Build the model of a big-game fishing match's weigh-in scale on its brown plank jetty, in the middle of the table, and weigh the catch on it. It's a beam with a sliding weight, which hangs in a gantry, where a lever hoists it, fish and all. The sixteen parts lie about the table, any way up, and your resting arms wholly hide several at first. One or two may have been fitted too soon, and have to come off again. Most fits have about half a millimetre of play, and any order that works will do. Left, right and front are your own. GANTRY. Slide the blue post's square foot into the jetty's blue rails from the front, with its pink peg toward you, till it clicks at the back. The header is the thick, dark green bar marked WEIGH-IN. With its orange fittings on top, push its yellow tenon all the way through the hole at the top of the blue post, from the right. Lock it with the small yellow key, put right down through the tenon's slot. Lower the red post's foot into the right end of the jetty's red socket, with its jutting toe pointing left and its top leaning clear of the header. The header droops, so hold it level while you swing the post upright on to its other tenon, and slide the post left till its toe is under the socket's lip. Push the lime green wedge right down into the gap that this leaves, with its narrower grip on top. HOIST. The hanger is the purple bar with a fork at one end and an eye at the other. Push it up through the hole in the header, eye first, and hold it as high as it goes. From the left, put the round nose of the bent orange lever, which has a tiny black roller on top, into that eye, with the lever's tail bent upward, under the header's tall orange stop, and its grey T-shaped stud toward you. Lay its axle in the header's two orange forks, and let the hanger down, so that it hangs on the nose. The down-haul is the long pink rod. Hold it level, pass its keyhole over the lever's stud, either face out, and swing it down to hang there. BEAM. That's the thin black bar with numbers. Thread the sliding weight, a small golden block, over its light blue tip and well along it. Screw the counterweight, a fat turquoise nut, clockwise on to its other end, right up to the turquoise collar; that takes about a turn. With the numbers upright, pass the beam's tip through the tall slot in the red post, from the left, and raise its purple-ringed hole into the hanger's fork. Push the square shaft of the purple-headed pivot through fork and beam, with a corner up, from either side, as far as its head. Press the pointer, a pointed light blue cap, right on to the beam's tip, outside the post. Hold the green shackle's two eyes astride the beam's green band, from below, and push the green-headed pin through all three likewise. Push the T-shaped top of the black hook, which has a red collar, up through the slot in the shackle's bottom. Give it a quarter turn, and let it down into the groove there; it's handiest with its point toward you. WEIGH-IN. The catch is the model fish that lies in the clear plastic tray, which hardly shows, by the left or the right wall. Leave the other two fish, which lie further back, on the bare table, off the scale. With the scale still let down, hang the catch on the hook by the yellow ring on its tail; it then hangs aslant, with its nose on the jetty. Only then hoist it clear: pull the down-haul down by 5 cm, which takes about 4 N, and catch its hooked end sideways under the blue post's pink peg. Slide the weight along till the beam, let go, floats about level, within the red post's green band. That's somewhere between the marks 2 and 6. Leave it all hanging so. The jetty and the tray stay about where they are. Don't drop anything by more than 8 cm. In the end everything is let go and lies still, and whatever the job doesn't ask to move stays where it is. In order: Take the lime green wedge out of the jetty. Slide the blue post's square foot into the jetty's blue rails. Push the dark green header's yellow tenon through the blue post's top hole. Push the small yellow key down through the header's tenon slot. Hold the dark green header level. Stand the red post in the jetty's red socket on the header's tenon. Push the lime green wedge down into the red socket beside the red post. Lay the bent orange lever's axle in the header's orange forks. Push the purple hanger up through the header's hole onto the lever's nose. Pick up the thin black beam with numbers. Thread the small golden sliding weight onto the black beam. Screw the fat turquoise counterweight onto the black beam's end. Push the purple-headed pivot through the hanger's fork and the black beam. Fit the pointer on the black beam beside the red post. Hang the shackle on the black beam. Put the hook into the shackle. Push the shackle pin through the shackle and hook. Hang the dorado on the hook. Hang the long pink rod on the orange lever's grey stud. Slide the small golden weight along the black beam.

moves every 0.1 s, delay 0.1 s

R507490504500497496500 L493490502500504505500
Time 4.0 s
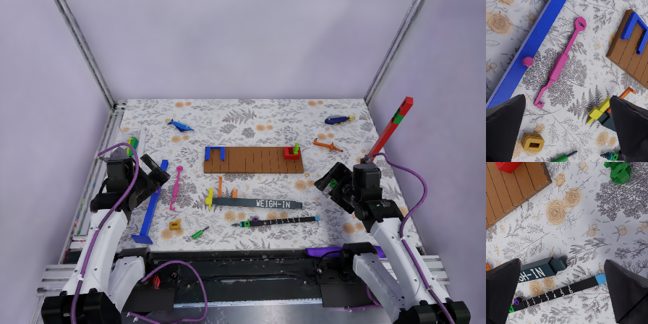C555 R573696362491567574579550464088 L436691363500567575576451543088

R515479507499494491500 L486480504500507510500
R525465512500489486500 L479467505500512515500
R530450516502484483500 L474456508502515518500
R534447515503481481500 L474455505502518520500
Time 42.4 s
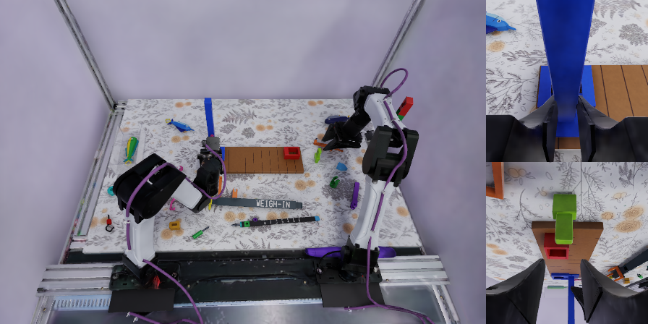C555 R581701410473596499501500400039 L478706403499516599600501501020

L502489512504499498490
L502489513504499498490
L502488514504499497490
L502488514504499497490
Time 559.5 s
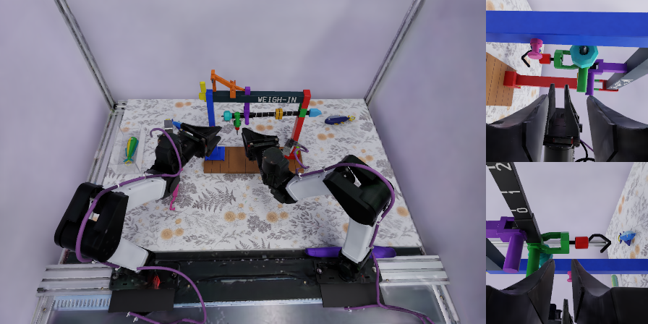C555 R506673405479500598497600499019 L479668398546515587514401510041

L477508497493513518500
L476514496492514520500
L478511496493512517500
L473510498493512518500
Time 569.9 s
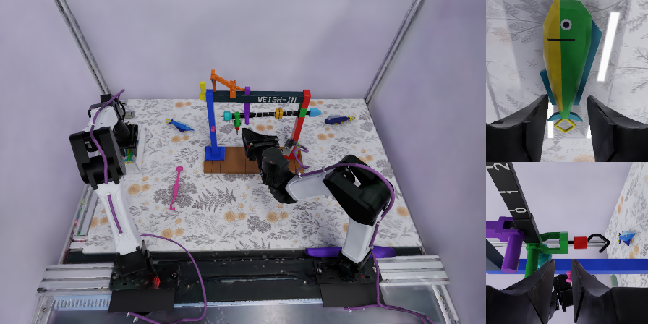C555 R506673405479500598497600499019 L395720412496597525600502509031

L500500500500501500470
L500500500500501500470
L499500500500500500470
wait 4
L500490499
L500480497
L500471495
L501462494
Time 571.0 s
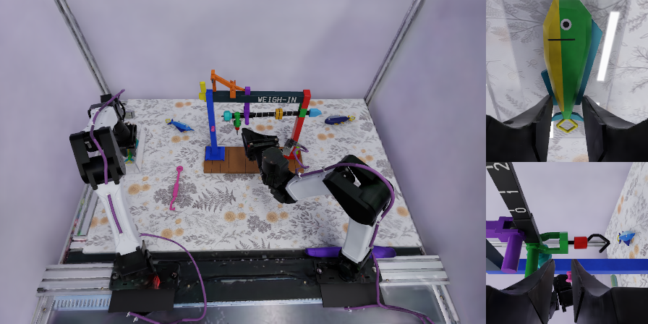C555 R506673405479500598497600499019 L395719411497597524600501509031

L500454495
L499447495
L499443495503501501490
L499439494504501502490
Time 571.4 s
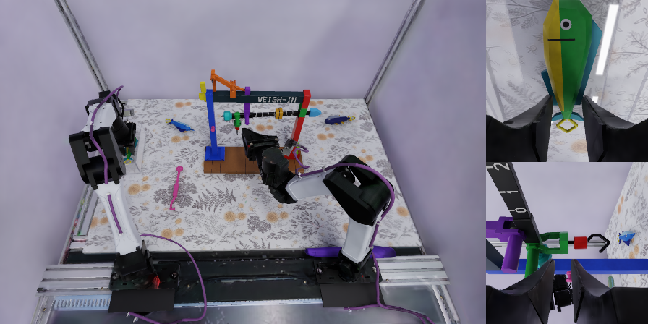C555 R506673405479500598497600499019 L395714410498598521600500509031

L498446495505501502490
L498455495505500502490
L498464496504500502490
L498470498504500502490
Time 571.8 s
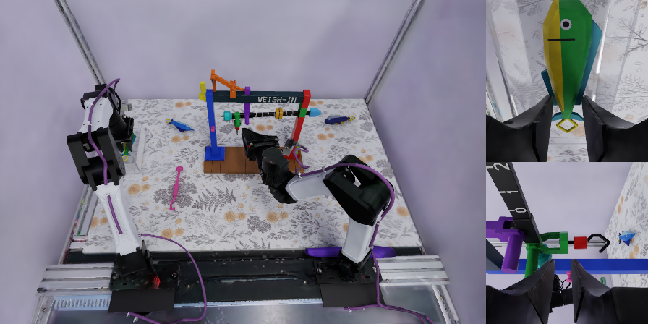C555 R506673405479500598497600499019 L396708409498598521600501508031

L497471499505500502490
L497471500505500502490
L497473501505500502490
L497478502504500502490
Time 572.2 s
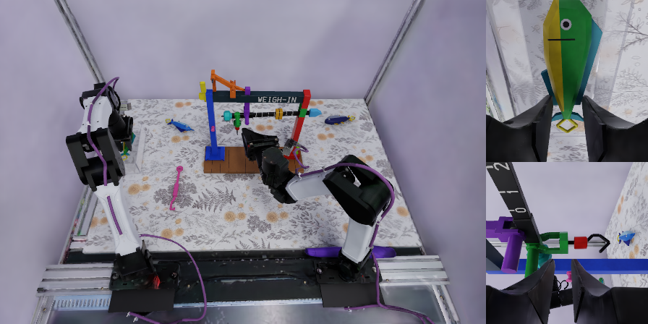C555 R506673405479500598497600499019 L396703409497597523600501508031

L497488501
L498500499
L499507497
L498508498
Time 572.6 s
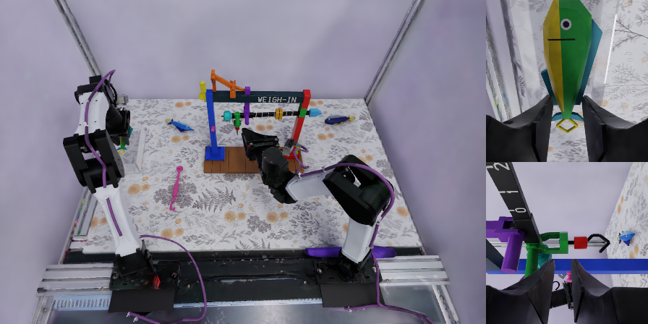C555 R506673405479500598497600499019 L395698409496596526600502508031

L498508498
L498508499
L499508499
L499507499
L500507499
L500507499
L500507499
L500507499
L500507499
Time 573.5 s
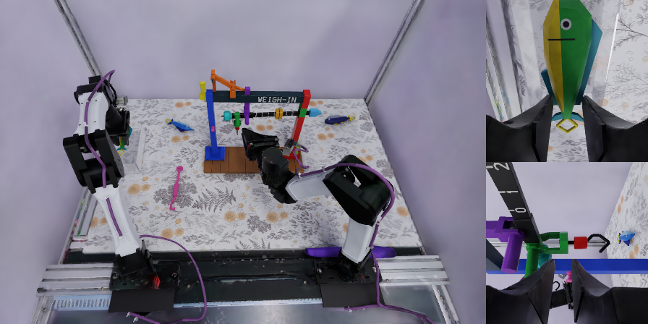C555 R506673405479500598497600499019 L395699409496596526600502508031

L500506500
L500503501
hold
L500498502
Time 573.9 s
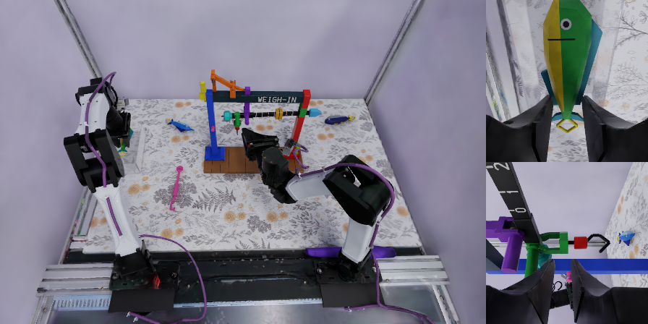C555 R506673405479500598497600499019 L395700409497597524600502508031

L500498502
L500498502
R510498501500493503500 L494486494503500501490
R520495503500487506500 L488474487504501501490
R521495502500487506500 L488472486504501501490
R531477499498486506500 L482451477507501503490
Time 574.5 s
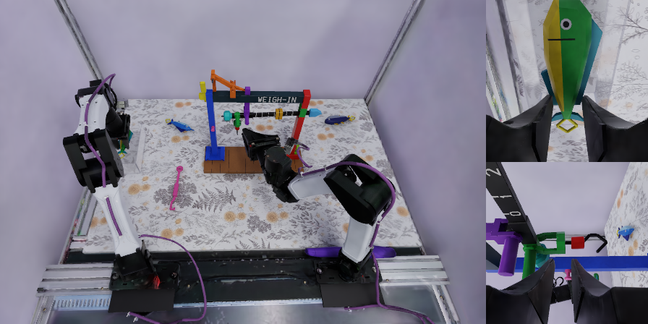C555 R511676407474503596496600496019 L393701407496597523600502508031

R529458491497483507500 L481434468509502505490
R534444479494482505500 L482424456509503505490
R527462481493486503500 L488438464507503504490
R524475474488487499500 L490443460506503504490
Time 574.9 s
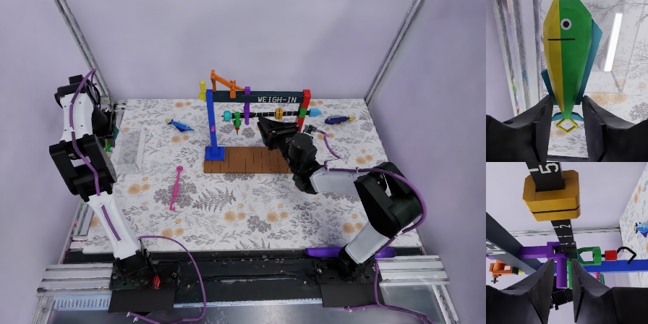C555 R523655406464497593488599499019 L386684398491595531599507509031

R513496476484487498500 L496456461503504503490
R515499478482488497500 L498461458502504502490
R517488480486490500500 L497458457503504503490
R510489484490492501500 L499464467504503502490
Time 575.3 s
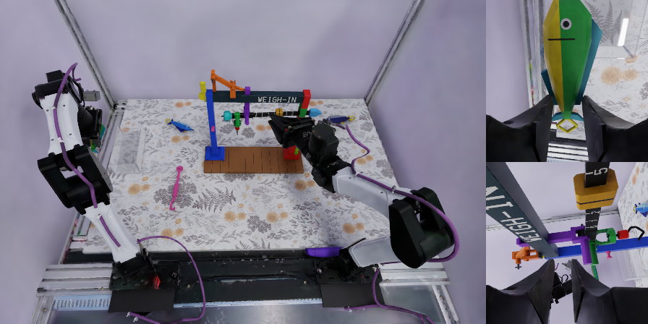C555 R527652400454509588490598485019 L383675388488593533599510508031

R499496495489491503500 L504465466504505503490
R490501507488489505500 L509467464503506504490
R486501516487488506500 L512467459503507505490
R491501514490491505500 L510471468503506504490
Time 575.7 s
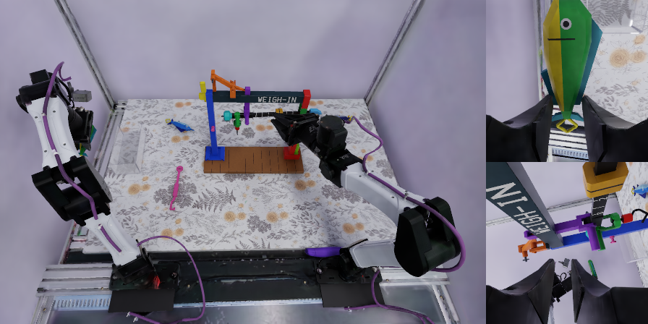C555 R526650401446515583489596475019 L383667379485592536599514505031

R494502506492494504500 L517473476503511507490
R497500500495496503500 L524479484501516510490
R499497501497498502500 L533490496498522512490
R501496502 L539494507498525513490
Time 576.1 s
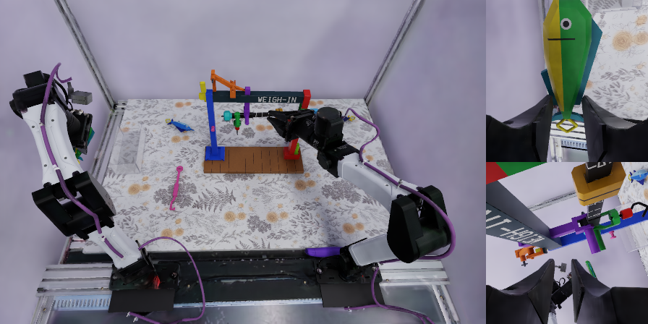C555 R524651402442519579488594468019 L388662373482591538597521494031

R502497502 L538499518498525513490
R503498502 L534503523499523513490
R503498502 L523501520500517511490
R502497502 L523502521501516511490
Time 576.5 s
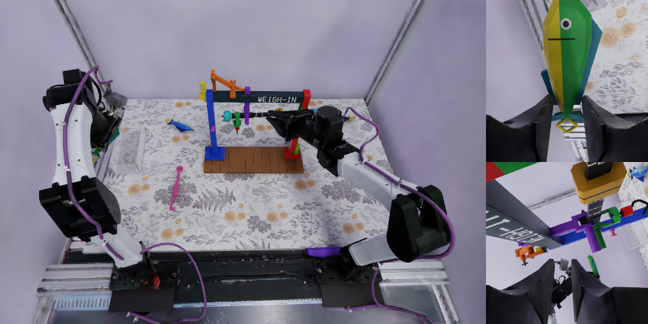C555 R524651403441520578488594467019 L401664379484591538590529468031

R501498502 L526504522501516511490
L525507520500514510490
L531508520500516509490
L533509520501516510490
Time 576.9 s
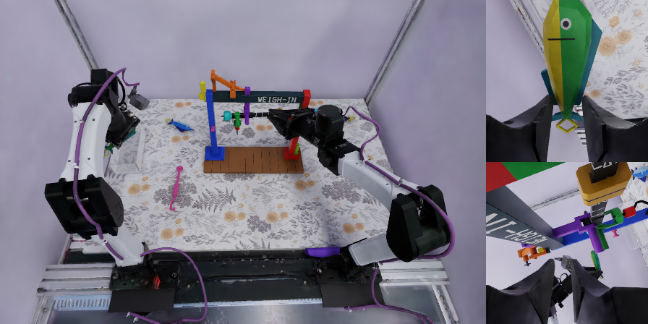C555 R524651403441520578488594467019 L410666384483590540581536453031

L529508518501515509490
L531508517501515510490
L535508517502516510490
L533507515502515510490
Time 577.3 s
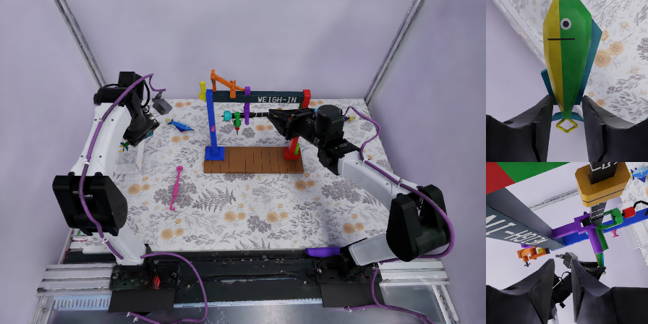C555 R524651403441520578488594467019 L420669389482589542569541441031

L535508513502515510490
L537507513502516510490
L535507511503515510490
L536508508503515510490
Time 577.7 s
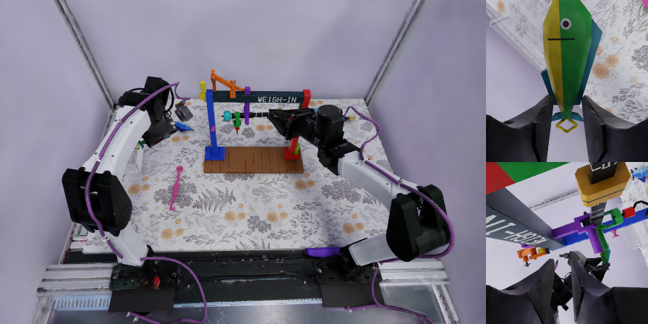C555 R524651403441520578488594467019 L432672392483588544554546430031

L539507507503516510490
L537506506504514510490
L539506505504515510490
L539507502505515510490
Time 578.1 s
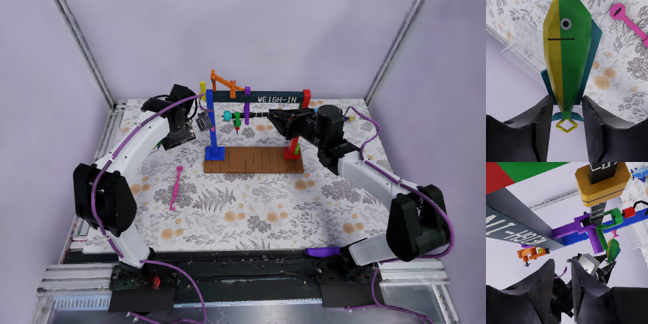C555 R524651403441520578488594467019 L445675393483586548537550422031

L536505501505514510490
L538505501507515510490
L540505503508517510490
L532504503508514509490
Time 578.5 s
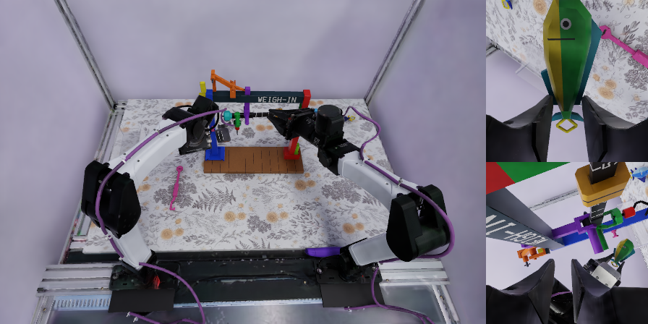C555 R524651403441520578488594467019 L457679392485584553519555419031

L533504507510515510490
L535504511512516510490
L537505515514519511490
L539505518516520512490
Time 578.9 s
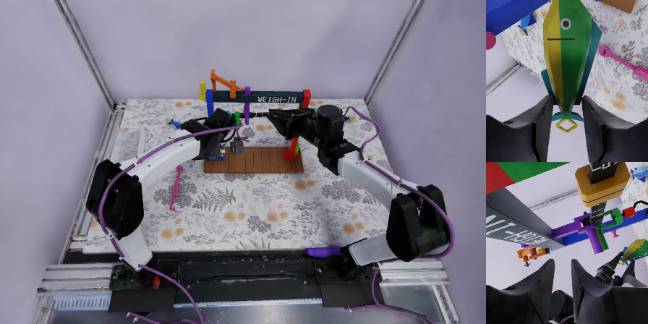C555 R524651403441520578488594467019 L468682392487579560500560420031

L540502519518521511490
L539499520520520511490
L538495517521519511490
L539492514522518512490
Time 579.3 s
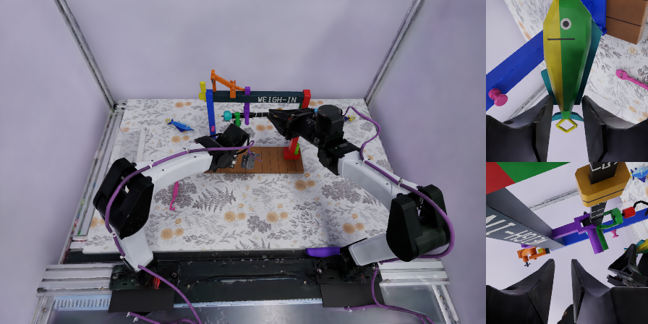C555 R524651403441520578488594467019 L478687395493570571475567430031

L541491511523517513490
L543490510524516513490
L545492512524513515490
L545492513524510515490
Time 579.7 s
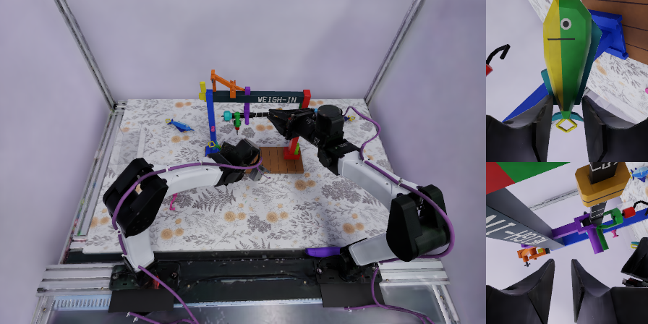C555 R524651403441520578488594467019 L490690397499558582453572448031

L533489512520506511490
L529489509518502510490
L526485507517500508490
L525487506516499507490
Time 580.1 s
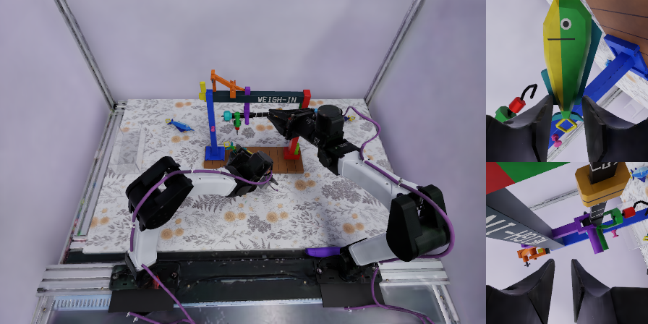C555 R524651403441520578488594467019 L500694399498547588438569462031

L525488505514499506490
L520483503512499503490
L514479508511498500490
L509478511509498498490
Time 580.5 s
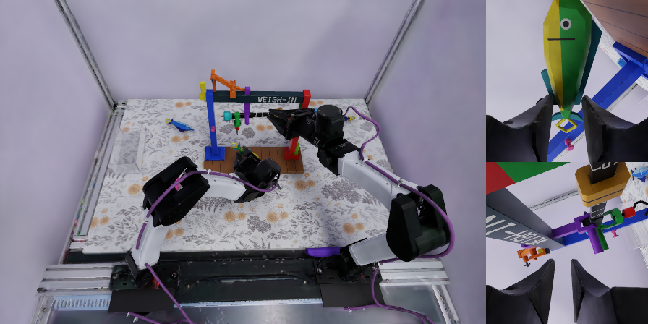C555 R524651403441520578488594467019 L506696399496541591432565467031

L508480513508498497490
L506483514507497497490
L504485515506497497490
L503485516506497498490
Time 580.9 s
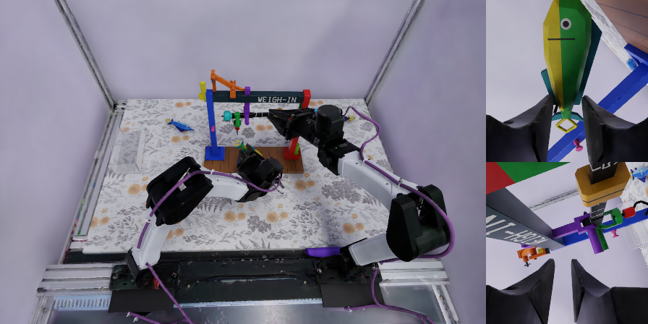C555 R524651403441520578488594467019 L507695402496539592431566469031

L502485514506497498490
L502485511505498497490
L502485508505498497490
L502484506505498496490
